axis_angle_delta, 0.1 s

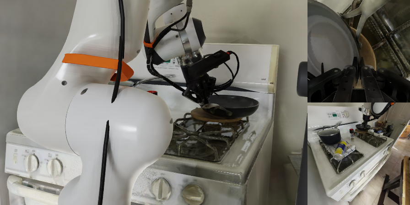R 689 -117 88, 25 -29 -93, -62 69 -38, 6. Camera -481 -205 358, 95 22 -22, 22 -98 0

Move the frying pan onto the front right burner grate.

position: 0.0 -0.1 3.6; rotation: 0.86 -0.35 0.38 0.1; gripper: 0.0
